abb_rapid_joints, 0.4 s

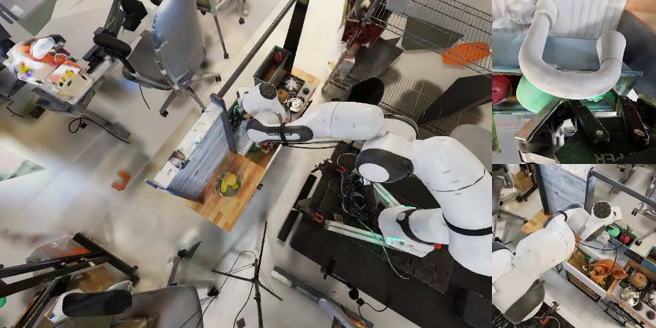R joints -11 72 11 -57 0 154 -17, 869 -45 281, 44 12 -89, -13 99 7, 46. Camera 558 315 1152, 14 -22 -96, -85 -53 0
MoveAbsJ [-11.2,71.6,11.3,-57.5,-0.2,153.9,-16.6], vmax, fine, tool0;
g_MoveTo 46.2;

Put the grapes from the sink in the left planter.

MoveAbsJ [-10.0,71.9,10.2,-56.0,-0.1,151.9,-15.0], vmax, fine, tool0;
g_MoveTo 45.9;
